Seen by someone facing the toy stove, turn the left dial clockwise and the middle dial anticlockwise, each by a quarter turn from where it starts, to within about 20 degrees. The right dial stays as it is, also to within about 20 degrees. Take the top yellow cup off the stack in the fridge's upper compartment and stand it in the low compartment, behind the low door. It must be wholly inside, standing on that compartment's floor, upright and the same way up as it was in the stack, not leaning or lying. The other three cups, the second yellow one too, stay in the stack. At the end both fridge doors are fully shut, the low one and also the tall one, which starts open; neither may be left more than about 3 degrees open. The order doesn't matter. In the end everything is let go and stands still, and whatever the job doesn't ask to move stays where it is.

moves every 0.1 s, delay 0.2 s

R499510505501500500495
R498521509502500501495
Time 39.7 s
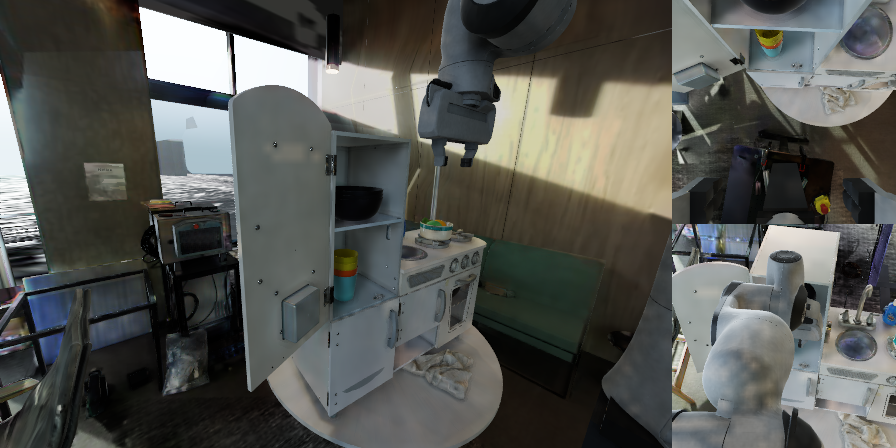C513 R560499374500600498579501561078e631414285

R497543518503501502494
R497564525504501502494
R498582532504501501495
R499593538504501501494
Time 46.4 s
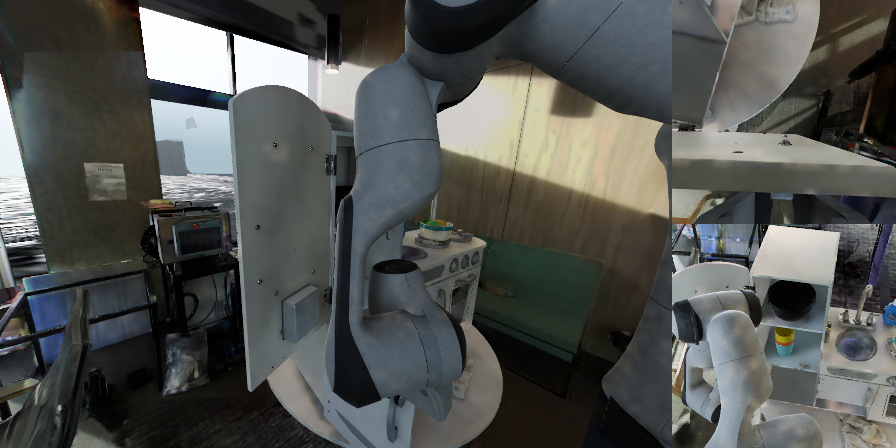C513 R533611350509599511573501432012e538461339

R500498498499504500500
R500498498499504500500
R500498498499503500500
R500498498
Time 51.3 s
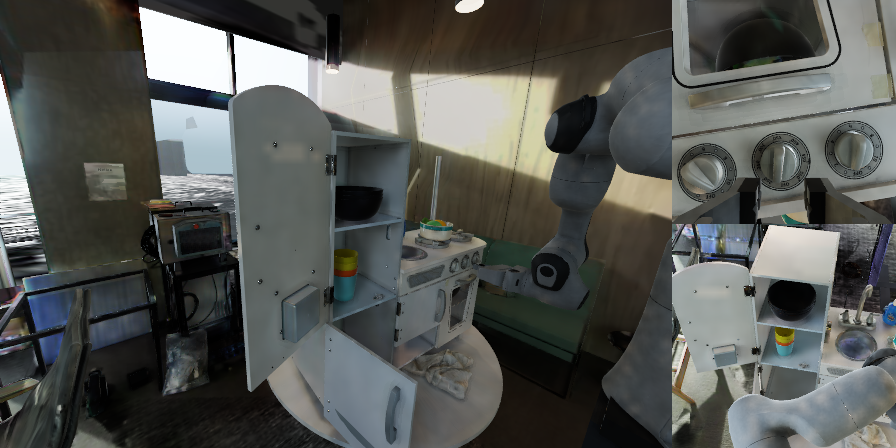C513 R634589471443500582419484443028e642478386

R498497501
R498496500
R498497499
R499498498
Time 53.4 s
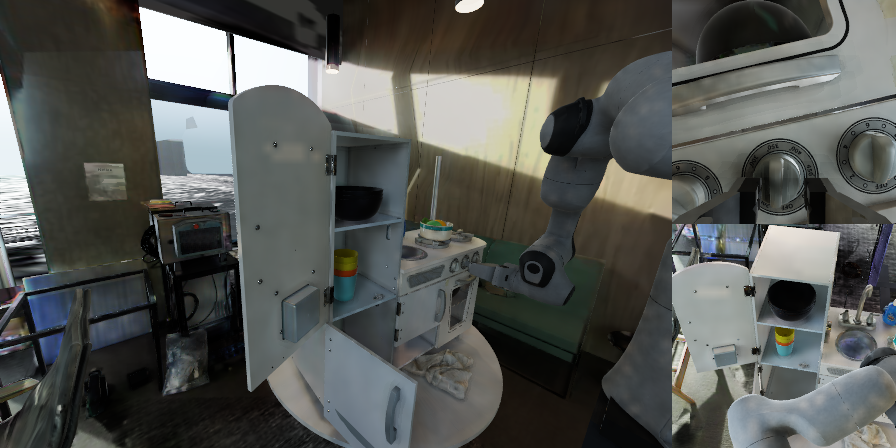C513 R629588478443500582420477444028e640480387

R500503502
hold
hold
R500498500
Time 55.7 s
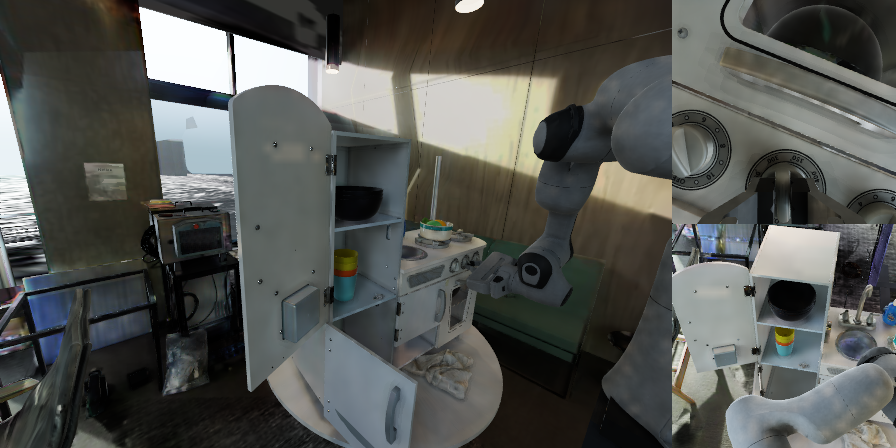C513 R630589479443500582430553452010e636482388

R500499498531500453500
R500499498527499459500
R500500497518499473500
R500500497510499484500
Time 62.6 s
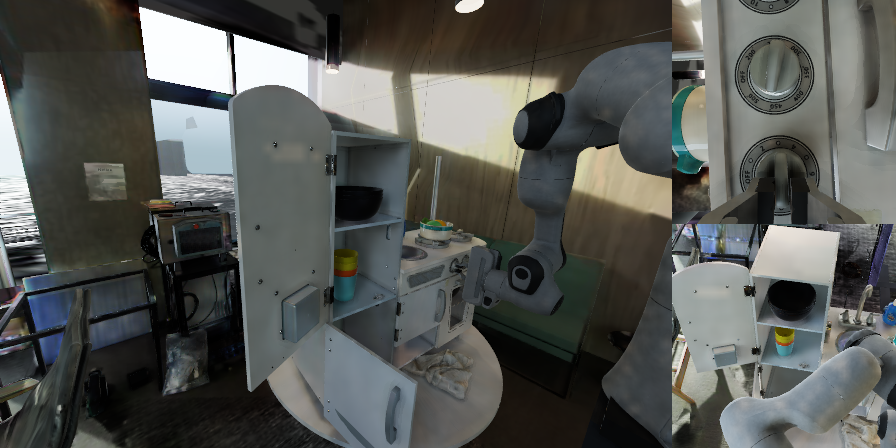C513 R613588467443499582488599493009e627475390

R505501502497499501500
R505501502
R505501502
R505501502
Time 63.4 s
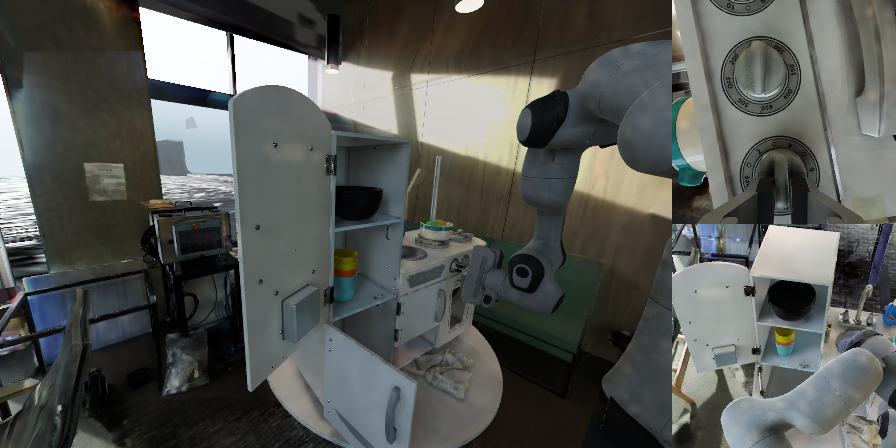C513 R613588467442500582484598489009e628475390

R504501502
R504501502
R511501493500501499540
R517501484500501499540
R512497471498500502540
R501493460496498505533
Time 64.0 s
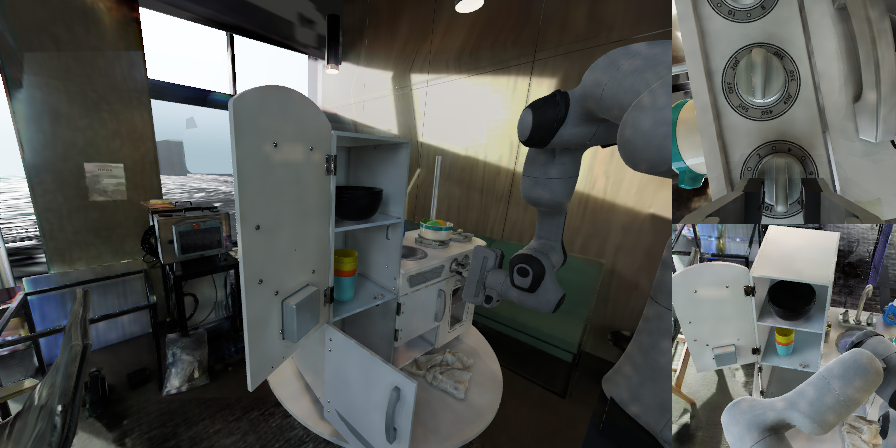C513 R616589467444501583484598489044e629474389

R472481450490496512520
R449470445485494517506
R429460441480494522500
R417455438477494524500
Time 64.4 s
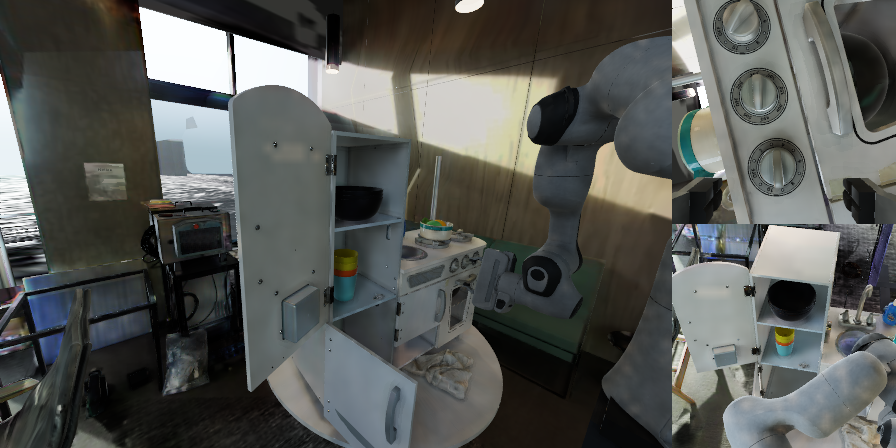C513 R617589458443504582476595479078e632470387

R411457437473494525500
R410461437471494525500
R411466439470496525500
R412470442469498525500
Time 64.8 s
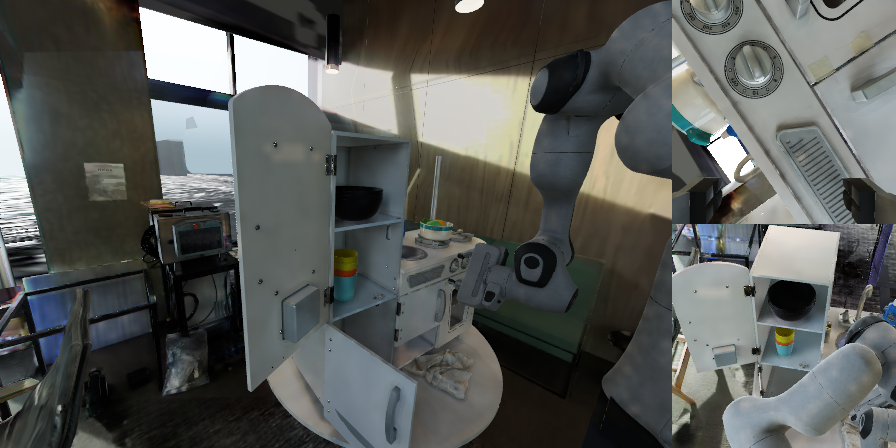C513 R594578443436508576455577454078e627456384

R413474443468498525500
R413476444468498524500
R415478446469498523500
R417479447469499523500
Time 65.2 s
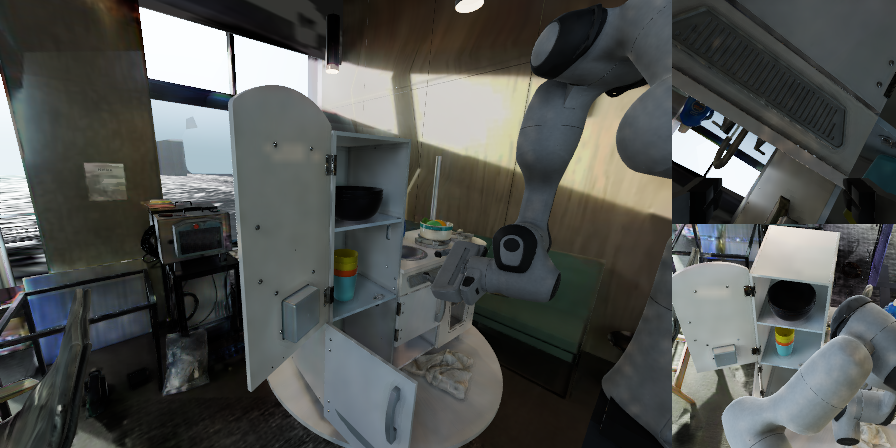C513 R568570428430514570441543432078e621445379

R422482455474499519500
R426485462479499515500
R432490474487500509500
R435495482492500505500
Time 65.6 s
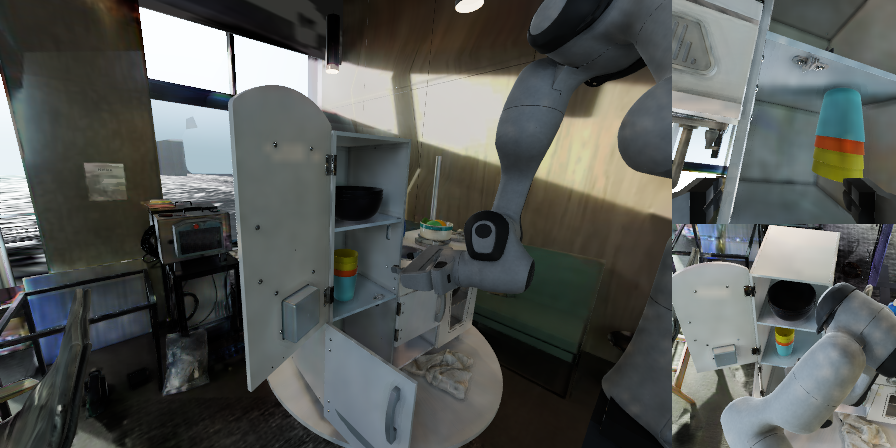C513 R543564417425518564437508423078e614440377

R446499489495501502500
R454503494
R471506495
R483509494
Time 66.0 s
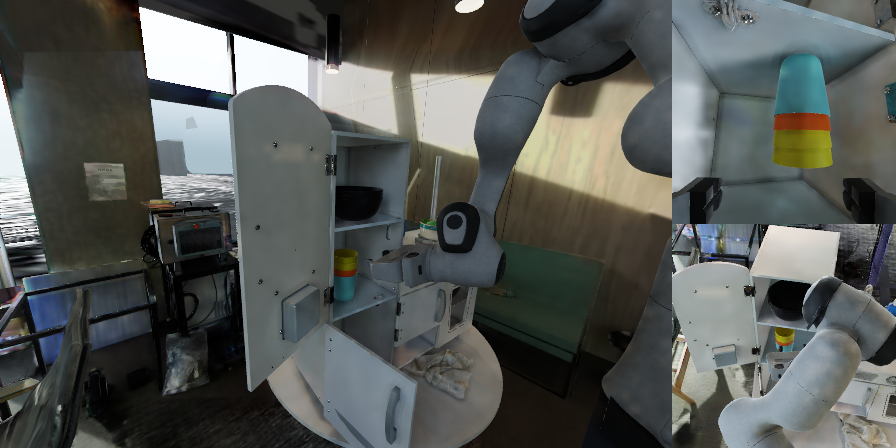C513 R527560414424518562437500423078e608440376

R492512492
R495512491
R495512491
R495512491
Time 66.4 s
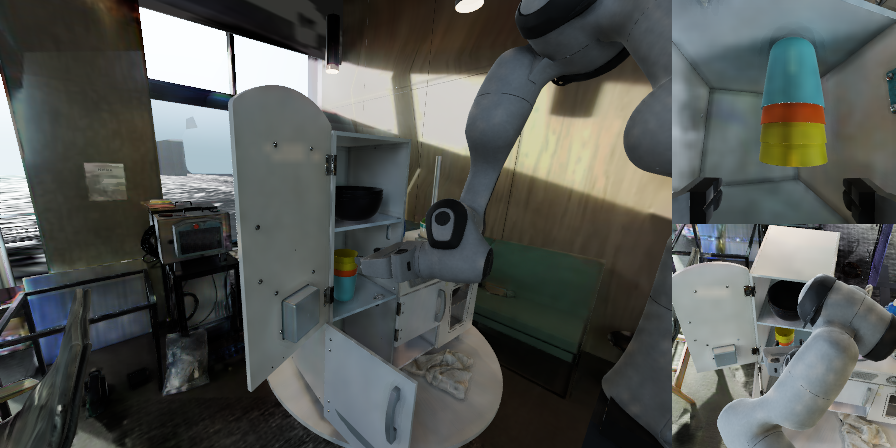C513 R524560415424518562437500422078e605440376

R495510491
R495507494
R497503497
R500500501503500499500
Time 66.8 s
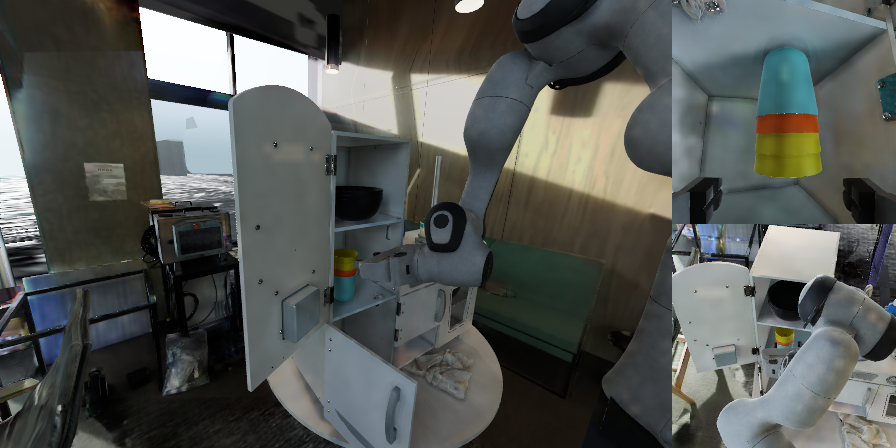C513 R523563412424520562436497423078e604441377

R502499502503500499500
R502499502
R502498501
hold
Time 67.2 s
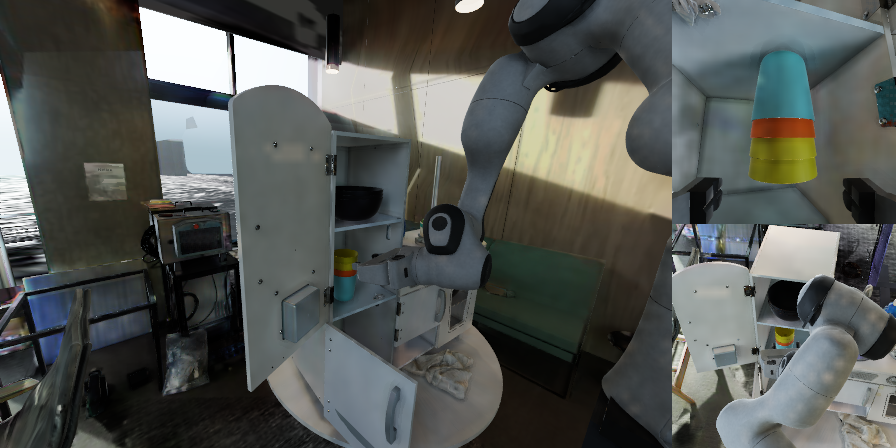C513 R523563412425520563436500423078e604442378

Re504500501
Re504500501
hold
hold
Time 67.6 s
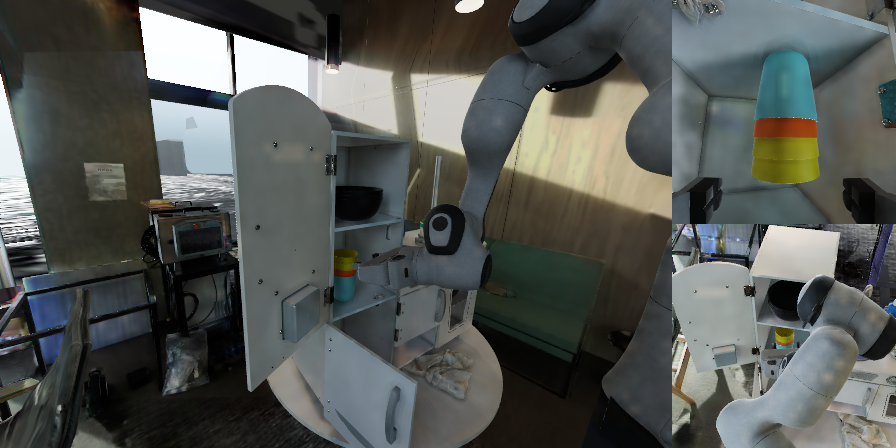C513 R523563413425519563436500423078e604442378

hold
R493498504
R487498509
R481499515
R477502519e501514509
R478505518e502516511
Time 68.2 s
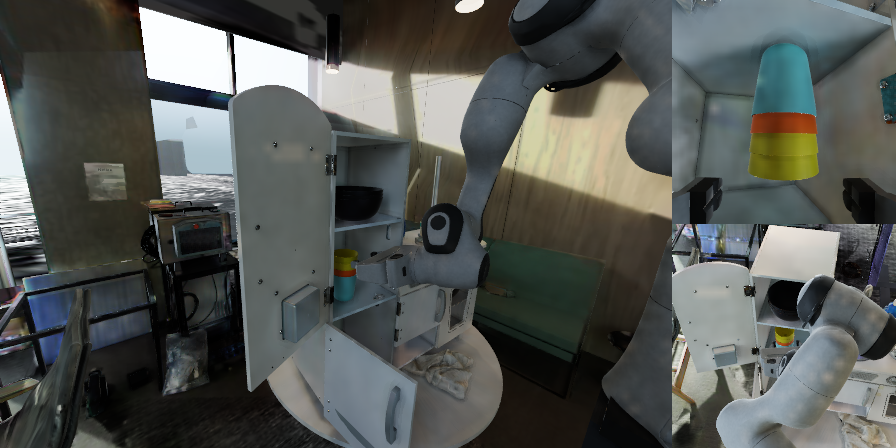C513 R520561414424518563436501423078e603442378

R480507516
R485508514
R488508513
R492508509e506513509
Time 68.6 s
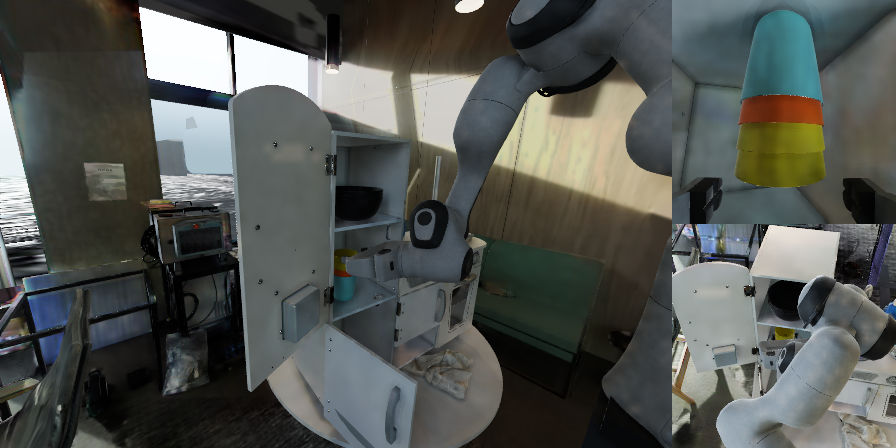C513 R514561418424517562437501422078e603444379

R494507505e507511507
R497506503
R499505502
R500505502
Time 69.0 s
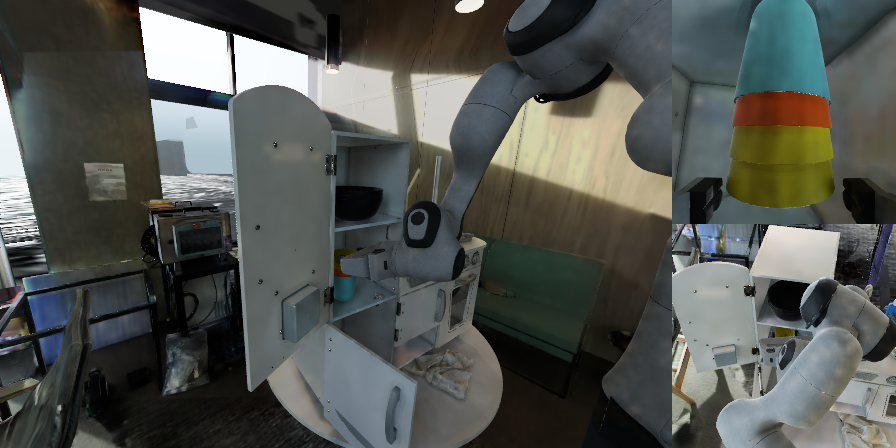C513 R512561420424517562437501423078e603446381

R500504502
R500503502
R500503501
hold
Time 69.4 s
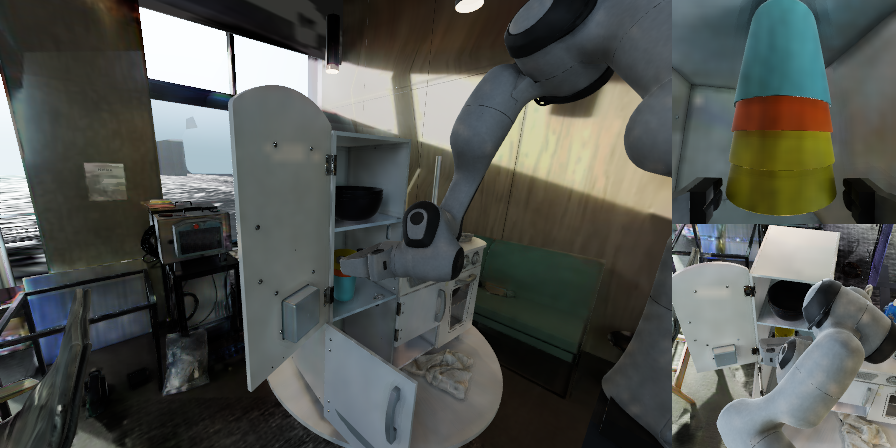C513 R512562421424519563436500423078e604447381

hold
hold
hold
hold
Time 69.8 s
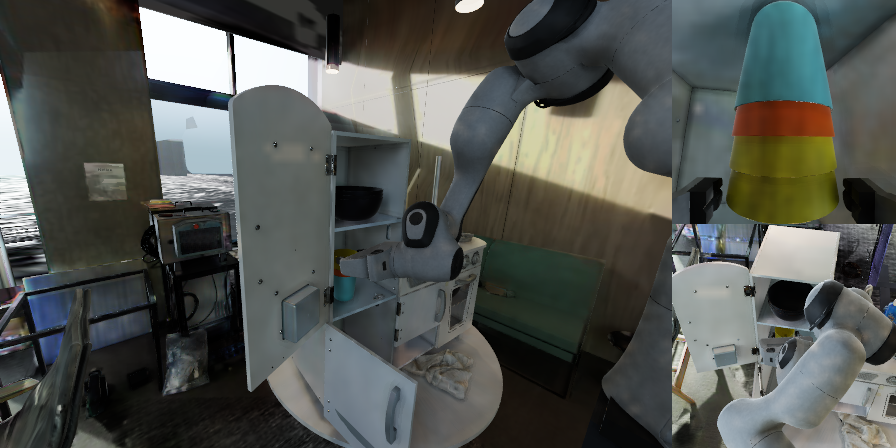C513 R512563421425519563436500423078e605448382

hold
R500499500500500500495
R500499500500500500495
R500499500500500500494
R500499500500500500495
R500499500500500500495
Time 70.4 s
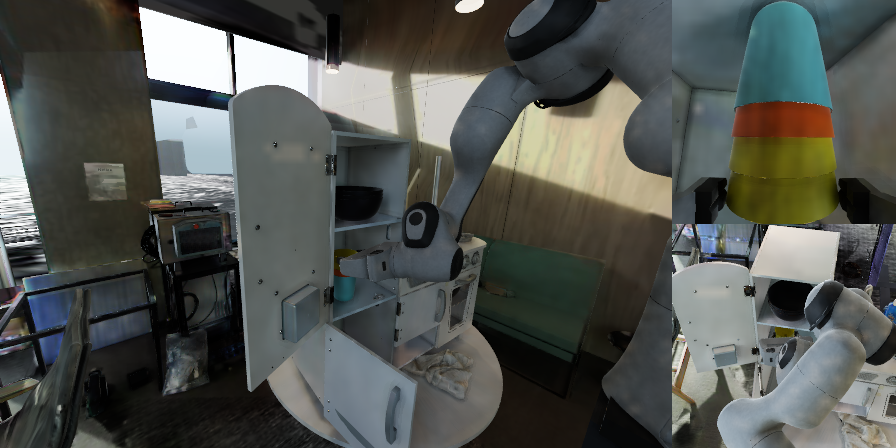C513 R512563421425519563436500423072e605448382

R501490499502500502507
R503481498503500504500
R505474496506500506500
R508468493508500509500
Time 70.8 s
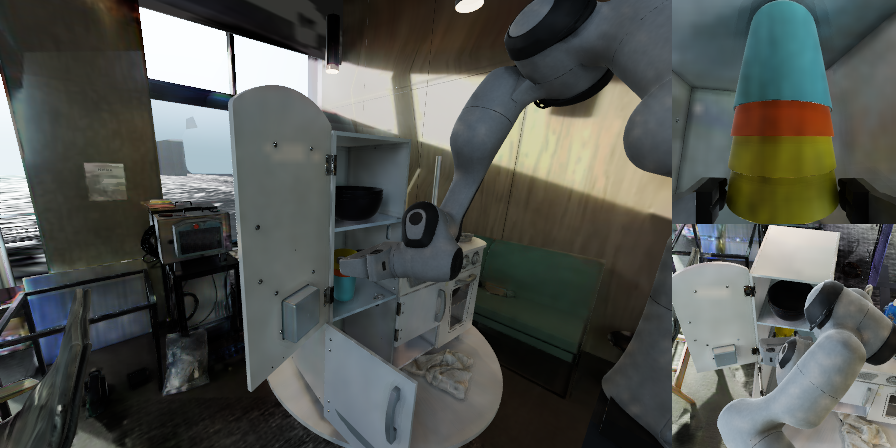C513 R512562421425519563436500423072e605448382

R511466489510499510500e520489494
R513466486511497511500e523491494
R513468486510497510500
R513472486509498509500
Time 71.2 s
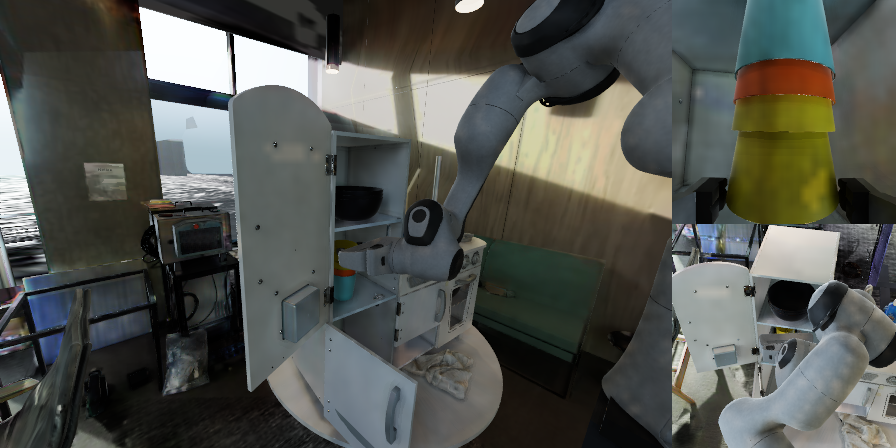C513 R512555421425508565434500425072e609447381

R509475486507497507500
R506476486506497506500
R504481487505496505500e508491494
R504484488504496503500e506492494
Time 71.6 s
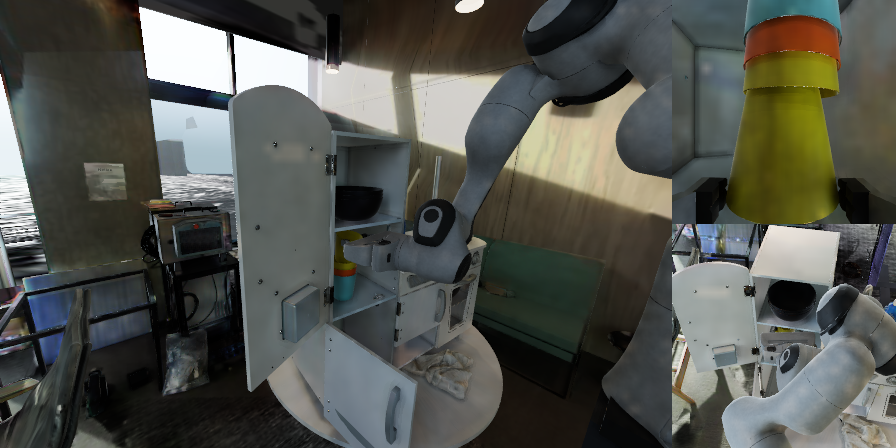C513 R515549421425499567433499425072e613447381

R505488489503496502500
R505491489503497502500
R504493489502496502500
R503493489502496502500
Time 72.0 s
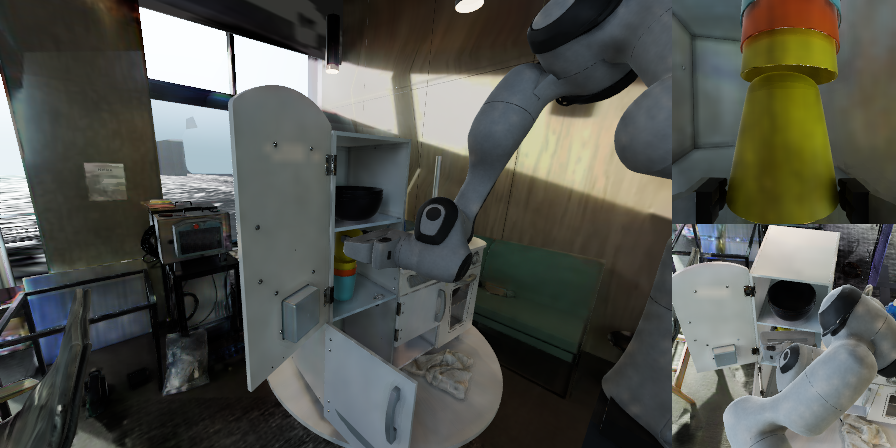C513 R515547420425496566434499425072e615446381

R504494491502497502500
R504495494
R503497497
R502499500
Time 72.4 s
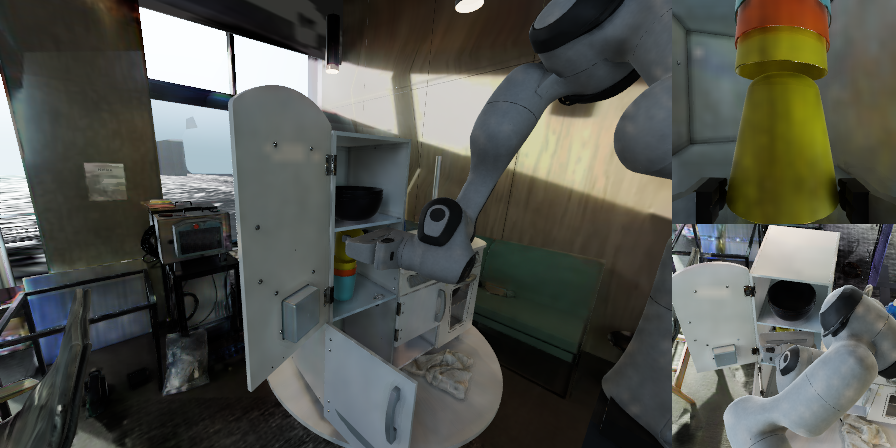C513 R515546418424494564436500423072e615446380

hold
R500501502
R500501501
R499501501
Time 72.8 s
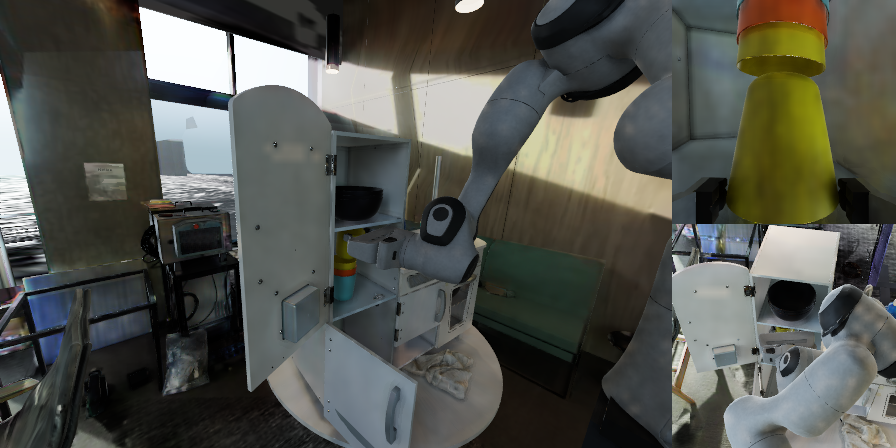C513 R516545417423493564436501423072e615445380

R498501500
R498501500
R498501500
R498501500
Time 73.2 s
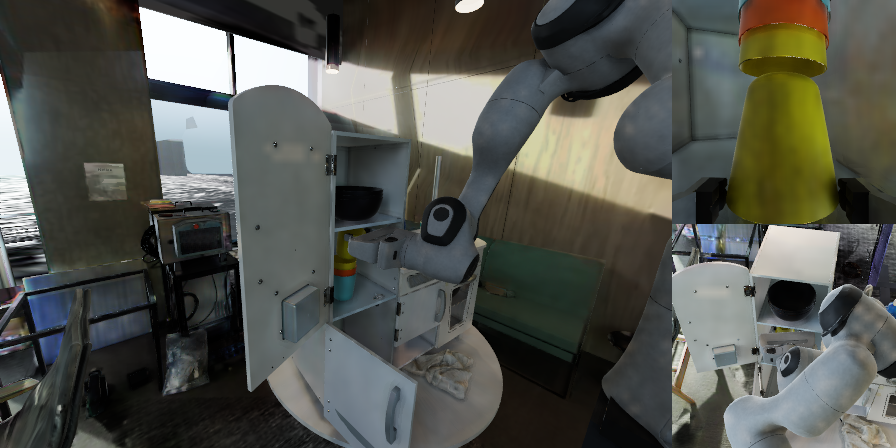C513 R516545417423493564436500423072e616445380

R498501500
R506501493
R515501486
R526500477
R535499471
R542502465498501497500
R546506462496501495500
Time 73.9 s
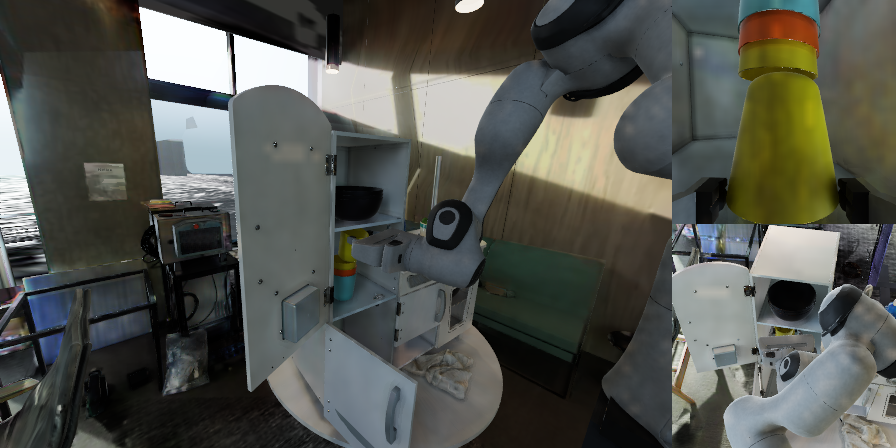C513 R520546413423493563437500422072e617444379

R547521458493501491500
R547534456492501489500
R535556468492500489500
R522574481494499490500
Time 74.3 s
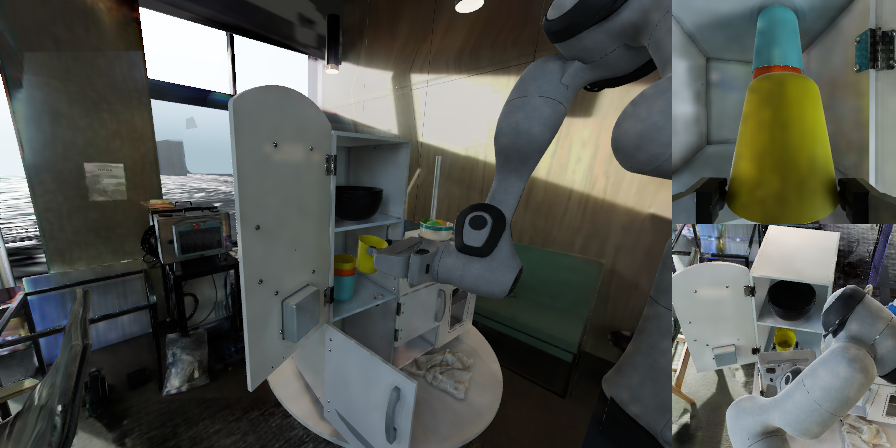C513 R533552401422502563437498422072e620442378

R508591493495499491500
R497605498496498492500
R490615500496497492500
R489620500496497492500e482609537
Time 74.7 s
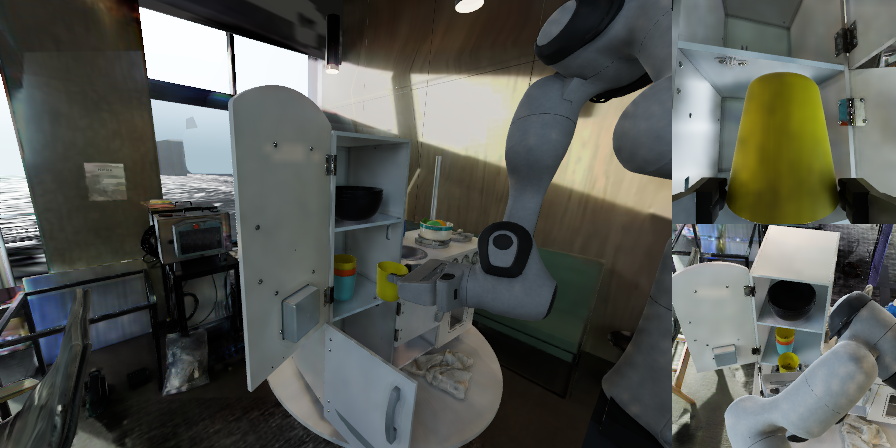C513 R542570397422513562438499422072e620452383

R490621500496497492500e479607527
R491619500497497492500
R491614501497496493500
R491611502497496493500
